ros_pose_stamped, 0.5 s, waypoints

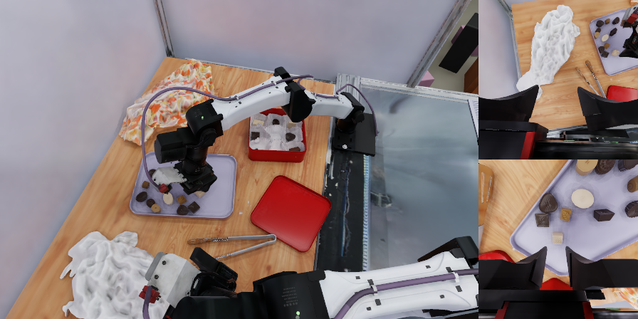R 411 48 53, 17 28 -95, 84 -54 -1, 41. L 301 368 232, 75 -12 -64, -16 -99 0, 86. Camera 192 428 817, 14 -54 -83, -97 -24 -1
right_pose: {position: {x: 0.4110, y: 0.0484, z: 0.0527}, orientation: {x: -0.866, y: -0.471, z: -0.142, w: 0.085}}
right_gripper: {position: 0.0413}
left_pose: {position: {x: 0.3013, y: 0.3676, z: 0.2317}, orientation: {x: 0.904, y: -0.073, z: 0.420, w: 0.034}}
left_gripper: {position: 0.0856}

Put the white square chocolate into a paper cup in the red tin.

right_pose: {position: {x: 0.4154, y: 0.0507, z: 0.0250}, orientation: {x: -0.866, y: -0.468, z: -0.153, w: 0.085}}
right_gripper: {position: 0.0416}
left_pose: {position: {x: 0.3012, y: 0.3673, z: 0.2318}, orientation: {x: 0.904, y: -0.073, z: 0.420, w: 0.035}}
